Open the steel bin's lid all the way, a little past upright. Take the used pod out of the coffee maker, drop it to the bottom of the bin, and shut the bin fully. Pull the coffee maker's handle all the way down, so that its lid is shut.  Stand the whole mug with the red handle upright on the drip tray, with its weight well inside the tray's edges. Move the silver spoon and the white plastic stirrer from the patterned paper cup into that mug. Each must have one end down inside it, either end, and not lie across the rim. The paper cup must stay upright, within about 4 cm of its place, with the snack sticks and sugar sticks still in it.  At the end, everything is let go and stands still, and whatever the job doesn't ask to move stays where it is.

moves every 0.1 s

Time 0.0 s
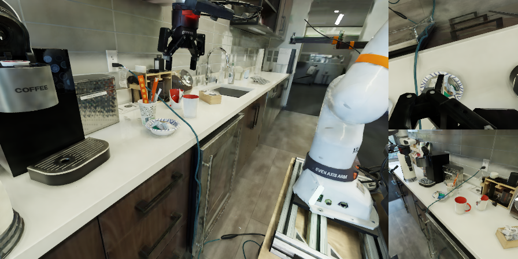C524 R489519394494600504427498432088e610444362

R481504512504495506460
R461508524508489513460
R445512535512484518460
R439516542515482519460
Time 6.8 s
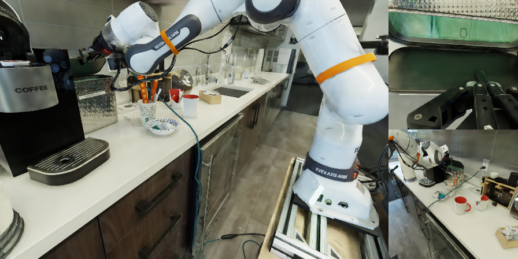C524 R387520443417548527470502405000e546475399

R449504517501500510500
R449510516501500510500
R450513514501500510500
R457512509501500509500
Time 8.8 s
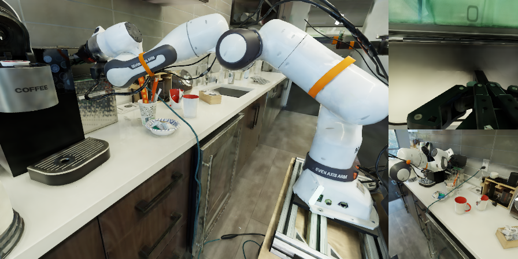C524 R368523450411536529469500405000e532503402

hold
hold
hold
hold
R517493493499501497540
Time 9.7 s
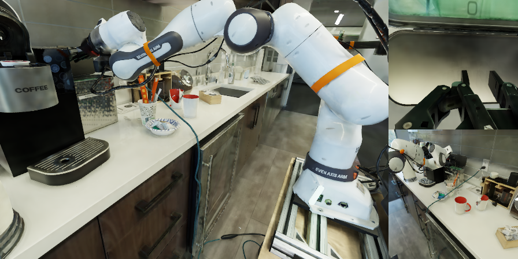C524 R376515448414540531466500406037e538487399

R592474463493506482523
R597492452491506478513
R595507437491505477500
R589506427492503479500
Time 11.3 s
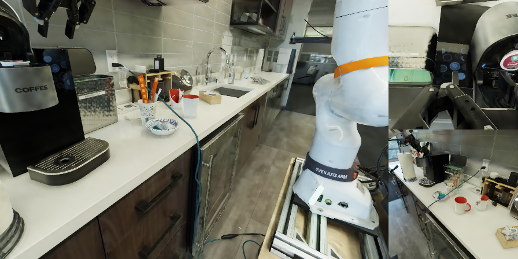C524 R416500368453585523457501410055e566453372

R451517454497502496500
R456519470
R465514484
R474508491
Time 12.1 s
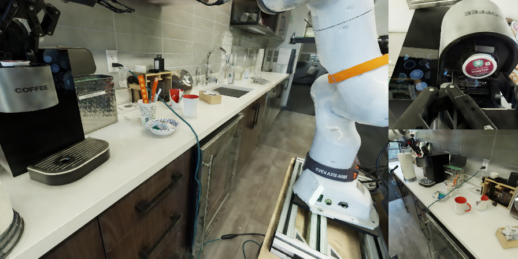C524 R404507357455587520457499410055e550464369

R495496499
R495497498
R495499498
R496499498
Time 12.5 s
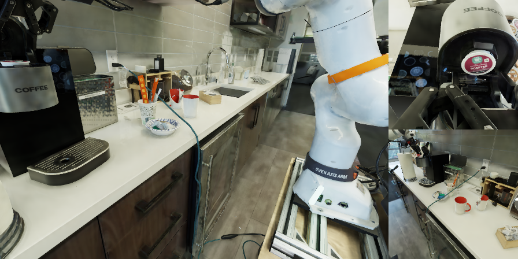C524 R403506357455587522456500410055e550465368

R498500499
hold
hold
hold
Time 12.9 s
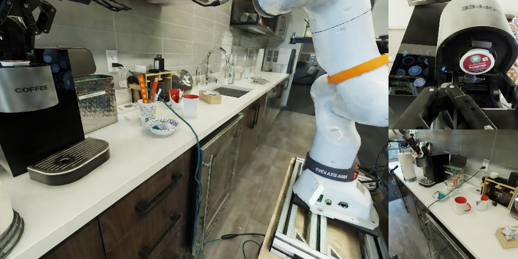C524 R402507357455587522456500410055e549466368

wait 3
R500502501
R499505501
R498506501
R497509501
R496510501
R495509501
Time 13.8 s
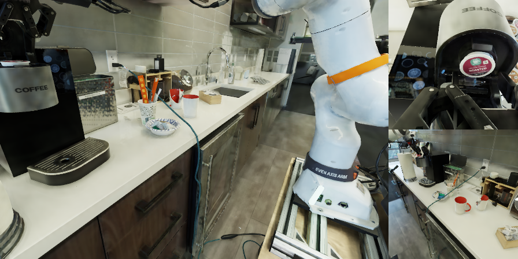C524 R402508357456587522456500410055e548466368

R495509501
R494509501
R494507501
R493508501
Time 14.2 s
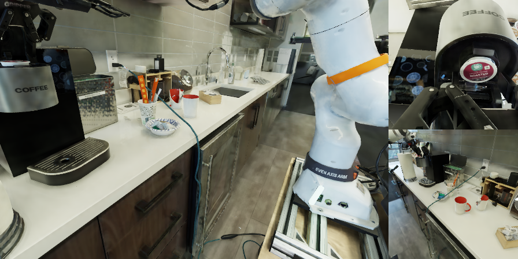C524 R402511357457587523455501411055e547467368

R493508501
R493507501
R493508500
R494509500
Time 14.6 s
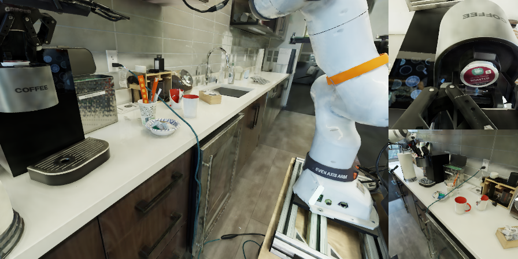C524 R401513357457588523455502411055e547468368

R494508500
R495510500
R495511501
R496510501
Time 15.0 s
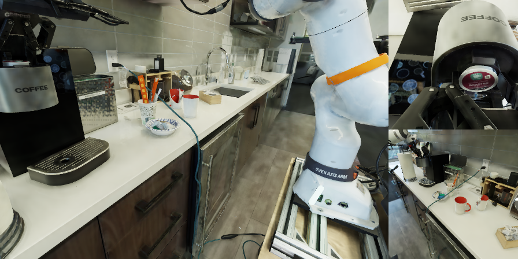C524 R401515357457587523455501411055e546468368

R496507502
R497506502
R497506503
R497506503
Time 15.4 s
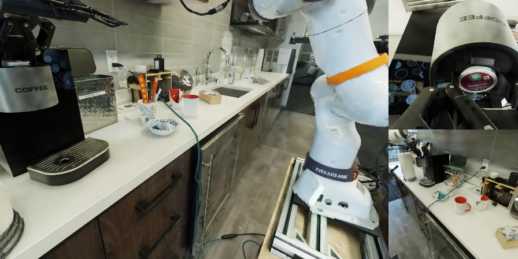C524 R400515357457587523455501411055e546468368

R498506503
R500500500500500500500
hold
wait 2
R500500500500500500460
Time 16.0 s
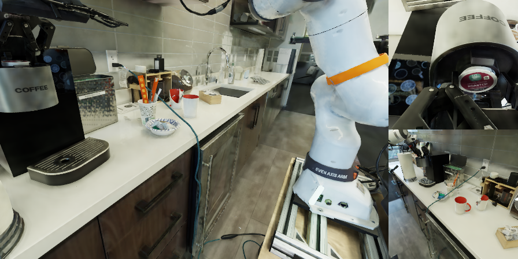C524 R400515357457587523455501411054e546468368

R500500500500500500460
R500501500500500500460
R501503502500500499460
R501503502500500499460
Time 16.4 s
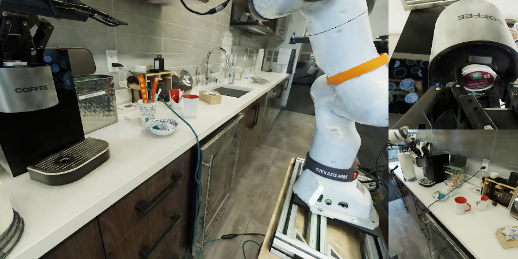C524 R400514356456587522456501410043e546468368

R501503502500500499460
R501503502
R501503501
R501503501
R501503500
R501503500
R501503500
R501503500
R501503500
R501503500
R501503500
R501503500
R501503500
R501489500
R501475500
R507459501
R512446500
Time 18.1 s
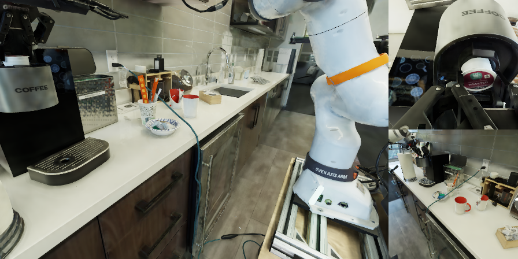C524 R401510357457587523454501411043e547467368

R525452522500498502490
R537463543501498503490
R549477566502498503490
R556486577502497505490
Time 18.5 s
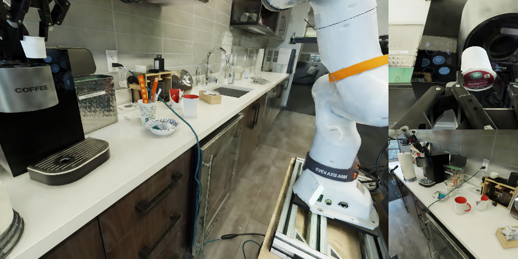C524 R407501370455586525454502411043e555461372

R558493577502497506490
R559497574502496506490
R549500569501496506490
R537502565501495507490
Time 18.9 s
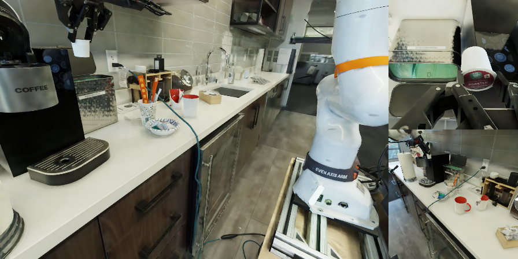C524 R419501396452583526454502411043e570451377

R517504564502495508490
R500506563502494509490
R480508562502494509490
R464509562502494509490
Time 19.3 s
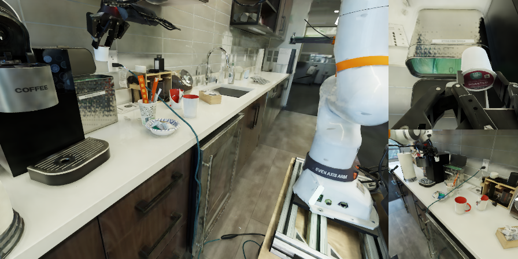C524 R421505419447580527456501410043e572451382

R450510563503494509490
R439510565503494509490
R435515564503494509490
R435519564503495510490
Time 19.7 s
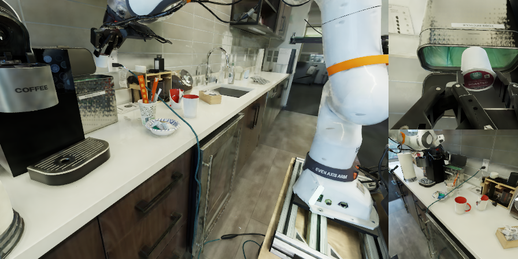C524 R410513439442577527459502409043e561459389

R439530559502495509490
R444538555502496509490
R451543547501496508490
R456544541501497508490
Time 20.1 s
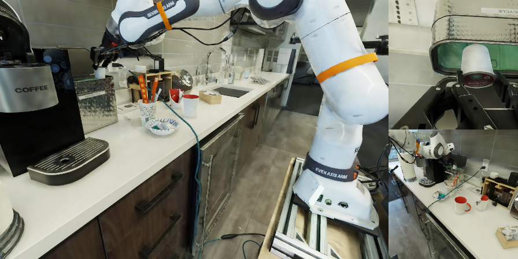C524 R398528456439574528461502408043e548472398

R467541530500497505490
R471530523500497506490
R477510516500497506490
R483494513500498506490
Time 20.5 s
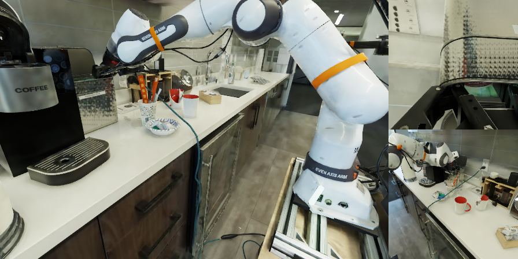C524 R393541463438573528461503408043e541483403

R488488510499498505490
R492488508499498504490
R493489506499498504490
R494490503499498503490
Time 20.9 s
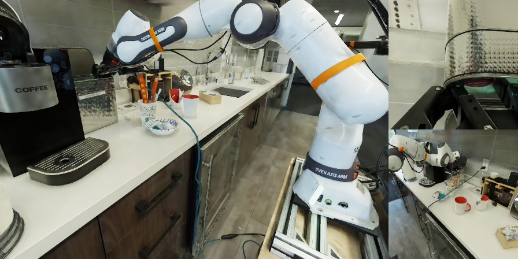C524 R392541465437573528462502408043e541485405

R494490502499498503490
R494490502499498503490
R494490502499499503490
R495491502
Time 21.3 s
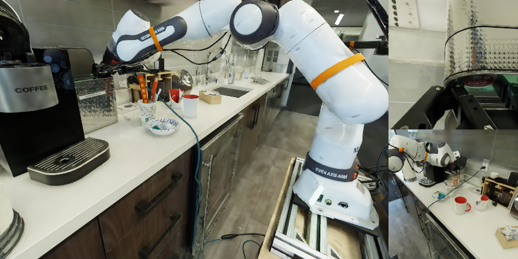C524 R391540465436572527462501407043e541486405

R496493501
R498495500
R499498500
hold
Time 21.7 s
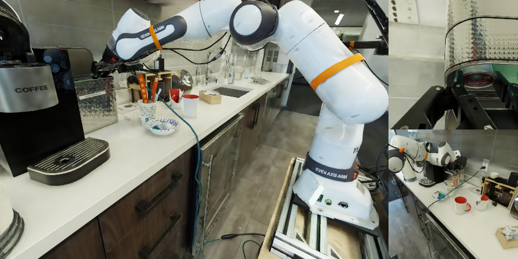C524 R391538466435571526462500407043e541486406

hold
hold
R500500499500500500518
R500500499500500500518
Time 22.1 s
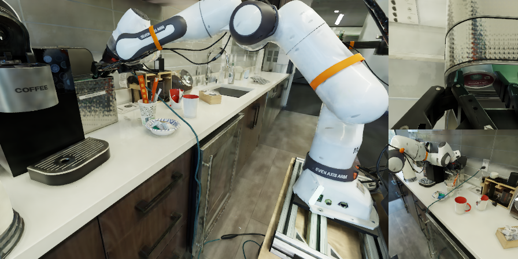C524 R390538466435571526463500407046e541486406

R500500499500500500518
R501500501500500500511
R502500504
R502500504
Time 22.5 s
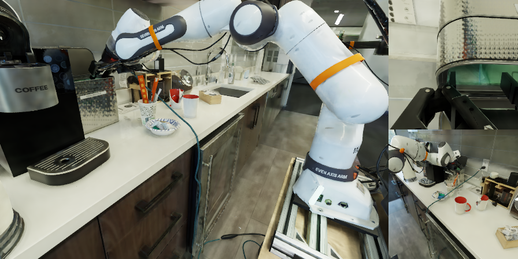C524 R390539465435571526463499407061e541486405

R502500504
R502500503
R502500502
R501500502
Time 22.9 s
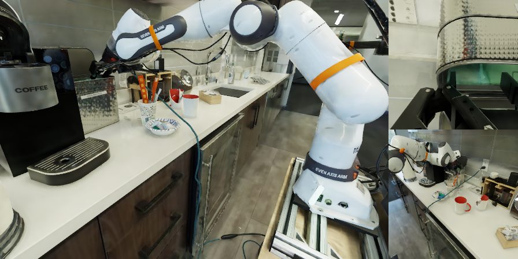C524 R390538465435571526463500407061e541486406

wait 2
R500490500
R500479500
R495467508503495508500
R492459514505491515500
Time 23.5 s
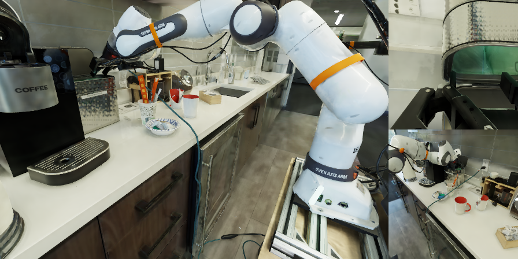C524 R390533468431568527464500407061e541486407

R489457519506487522500
R487459521506485526500
R486467518505486525500
R485472515505488524500
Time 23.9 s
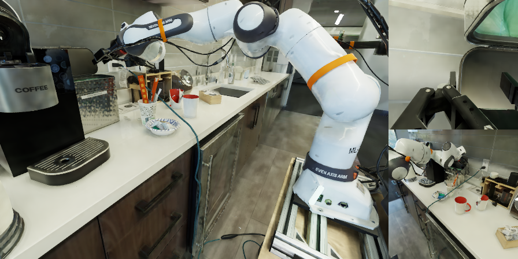C524 R388521476415549520478501403061e545489416

R485478509503491519500
R485481504502493515500
R487486498500496510500
R489488494500498507500
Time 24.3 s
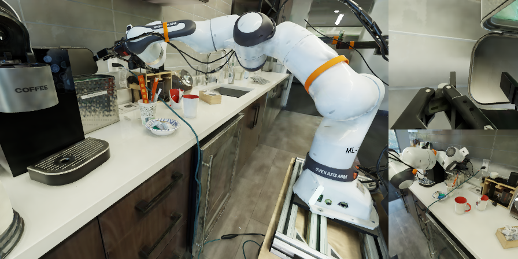C524 R386518480409538516483501401061e546496422

R491490492500499505500
R492490490500499504500
R493491490500499503500
R493492491
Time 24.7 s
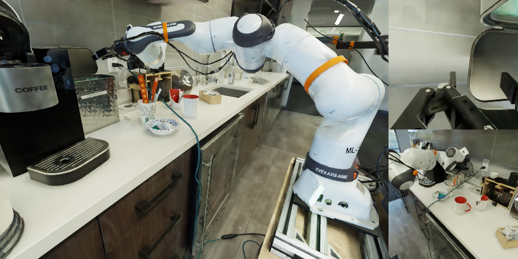C524 R385517480408536515484500401061e546497422

R494494492
R496496495
R497499497
hold
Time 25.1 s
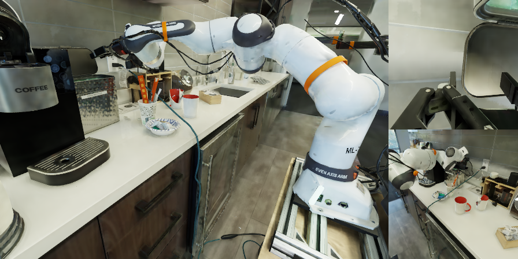C524 R384516478407535515484500401061e546497422

hold
hold
hold
hold
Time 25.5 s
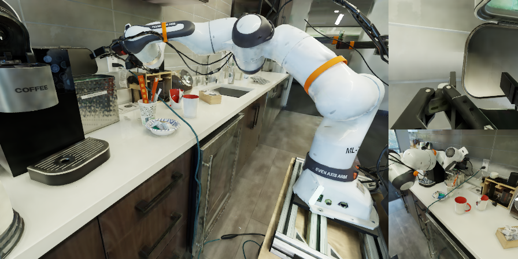C524 R384516478407534515484500401061e545498422

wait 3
R497501502
R493503503
R490504505
R488507505499499500500
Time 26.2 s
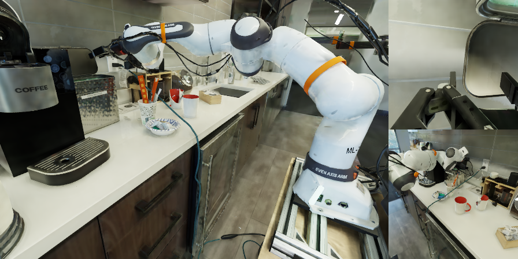C524 R382516479407533515484500401061e543500421

R487508506
R487508508500499500500
R489506504
R491504499
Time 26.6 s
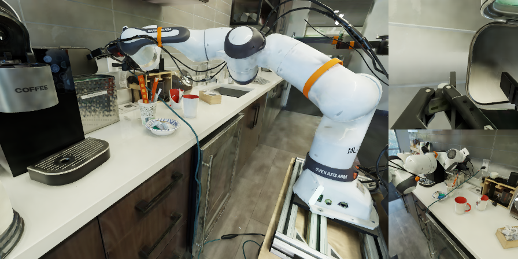C524 R379517480406532515484499401061e539507418

R491503492
R492502487
R494501488
R496501492
